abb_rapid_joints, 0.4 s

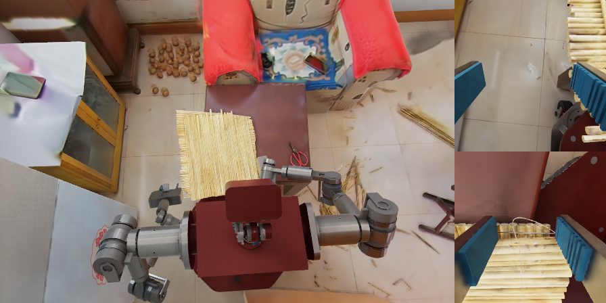R joints 135 -91 -4 63 49 -70 -23, 296 -137 28, 1 0 -100, -99 -12 -1, 51. L joints -48 -91 114 -111 40 43 -40, 275 339 57, 58 4 -82, 7 -100 0, 74. Camera -20 50 1416, 33 -1 -95, -6 -100 -1
T_ROB_R: MoveAbsJ [135.3,-91.0,-4.1,63.4,48.8,-69.8,-23.1], vmax, fine, tool0;
T_ROB_R: g_MoveTo 50.7;
T_ROB_L: MoveAbsJ [-48.3,-91.4,114.2,-110.9,40.2,42.9,-39.8], vmax, fine, tool0;
T_ROB_L: g_MoveTo 74.0;

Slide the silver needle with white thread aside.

T_ROB_R: MoveAbsJ [135.3,-91.1,-4.1,63.5,48.8,-69.9,-23.0], vmax, fine, tool0;
T_ROB_R: g_MoveTo 52.2;
T_ROB_L: MoveAbsJ [-48.3,-91.4,114.2,-110.6,40.1,42.9,-39.8], vmax, fine, tool0;
